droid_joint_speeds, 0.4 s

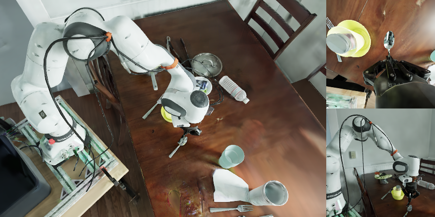R joints -5 36 -37 -119 39 141 100, 418 -386 60, 0 4 -100, 20 -98 -3, 9. Camera 47 -571 1066, 33 32 -89, 71 -70 2

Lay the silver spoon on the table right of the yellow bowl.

[-0.02, 0.15, 0.12, 0.08, 0.12, 0.06, 0.11, 0.99]
